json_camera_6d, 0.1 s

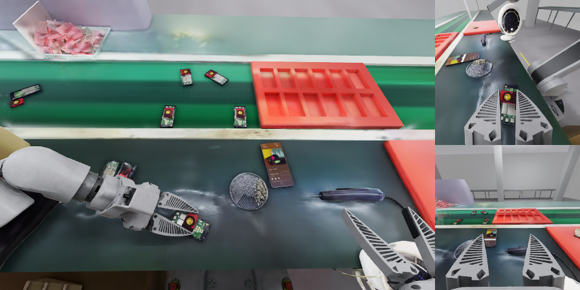R 322 140 364, -3 -60 80, 100 0 4, 119. L -76 204 485, 69 49 53, -23 85 -47, 43. Camera 569, 2 -50 -86
{"right": {"position": [0.322, 0.140, 0.364], "rotation": [0.023, -0.797, -0.604, 0.999, -0.001, 0.039], "gripper": 0.119}, "left": {"position": [-0.076, 0.204, 0.485], "rotation": [0.684, -0.202, -0.701, -0.233, 0.850, -0.472], "gripper": 0.043}}

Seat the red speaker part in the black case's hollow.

{"right": {"position": [0.322, 0.140, 0.364], "rotation": [0.023, -0.797, -0.604, 0.999, -0.001, 0.039], "gripper": 0.119}, "left": {"position": [-0.077, 0.211, 0.484], "rotation": [0.678, -0.166, -0.716, -0.234, 0.875, -0.424], "gripper": 0.033}}
